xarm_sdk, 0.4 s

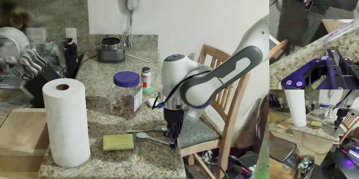R 304 203 20, -8 -1 -100, -25 97 1, 8. Camera -205 948 731, 61 -64 -47, -72 -70 1
arm.set_servo_cartesian([303.9, 202.5, 20.3, 179.4, -4.4, -165.5])
arm.set_gripper_position(83)

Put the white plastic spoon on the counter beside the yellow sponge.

arm.set_servo_cartesian([305.8, 203.2, 13.4, 179.7, -3.2, -165.0])
arm.set_gripper_position(0)
